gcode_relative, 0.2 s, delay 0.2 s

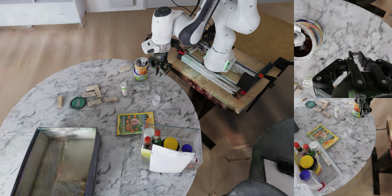R 404 -106 136, 0 1 -100, -32 95 1, 19. Camera 914 383 842, -39 -46 -80, -76 65 0

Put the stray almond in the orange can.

G91 G1 X2.0 Y-26.7 Z11.6 A0.0 B0.4 C0.4 S0.4
